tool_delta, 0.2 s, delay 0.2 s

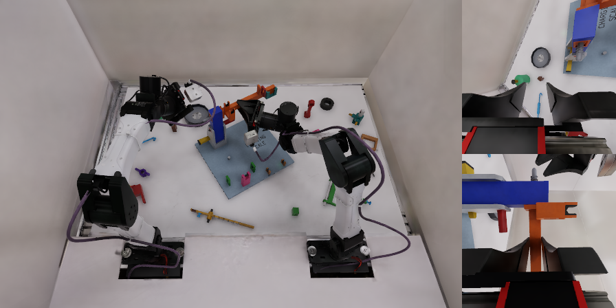R 21 754 634, -96 0 29, 0 -100 0, 24. L -190 725 603, 40 63 67, 51 45 -73, 50. Camera 950, -1 87 50, 100 1 0

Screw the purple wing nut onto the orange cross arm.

R509501506500504500476 L457506487500480454501
